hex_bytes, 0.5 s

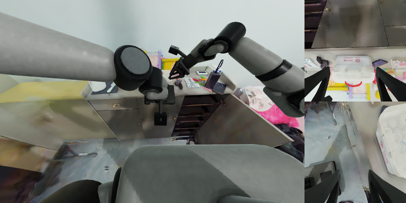R 99 243 429, -65 74 17, 26 1 97, 40. L 23 275 276, 0 85 53, -100 0 1, 69. Base. Camera 452, -2 72 69, 100 2 0

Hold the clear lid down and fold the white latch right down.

8008008008008008008EF8008008008008008003A693E7E9800
